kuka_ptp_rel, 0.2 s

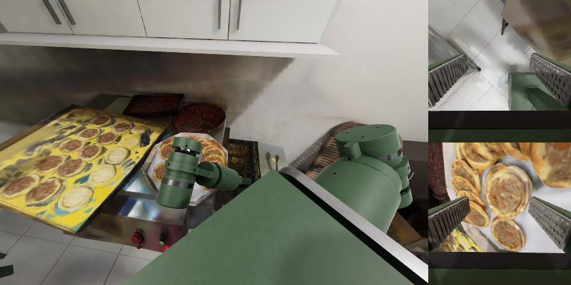R joints 138 -122 37 95 -17 -138 -26, 465 -169 306, 53 -18 -83, -78 27 -56, 83. L joints -119 -83 109 -140 -22 147 -36, 446 430 268, 30 -2 -95, -1 -100 2, 85. Torso joints 337. Base. Head -36 45. Camera 99 -35 792, 57 -42 -71, -59 -81 0

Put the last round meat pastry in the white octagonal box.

R: PTP_REL {A1 1.62, A2 0.02, A3 0.45, A4 -0.06, A5 0.11, A6 -0.35, A7 -0.38}
R: GRIP(85.1)
